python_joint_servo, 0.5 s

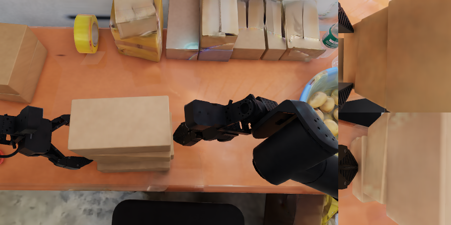R joints -32 -35 50 -138 6 72 72, 312 26 135, -6 56 -82, 99 12 0, 0. L joints 34 54 26 -123 16 15 -75, 287 254 121, 9 -72 -68, -99 -13 0, 81. Camera 153 44 801, 32 2 -95, 5 -100 0
right.servo_j([-0.563, -0.612, 0.866, -2.412, 0.113, 1.265, 1.252])
right.gripper.move(0.000)
left.servo_j([0.593, 0.948, 0.456, -2.147, 0.288, 0.265, -1.318])
left.gripper.move(0.081)

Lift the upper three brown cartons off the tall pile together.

right.servo_j([-0.609, -0.614, 0.791, -2.236, 0.060, 1.055, 1.329])
left.servo_j([0.251, 1.031, 0.149, -2.064, 0.356, 0.333, -1.249])
left.gripper.move(0.080)
